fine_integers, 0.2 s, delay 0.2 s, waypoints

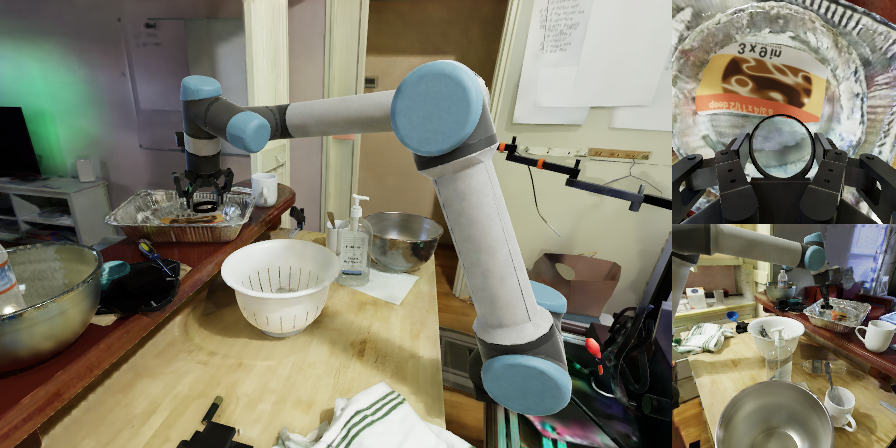R 748 -95 250, 24 -24 -94, -71 -71 0, 56. Camera 247 613 529, 20 -91 -37, -97 -23 4
74752,-9450,25010,27449,-11325,4823,5604

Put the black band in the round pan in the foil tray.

74895,-9524,23472,27471,-11344,4823,1688
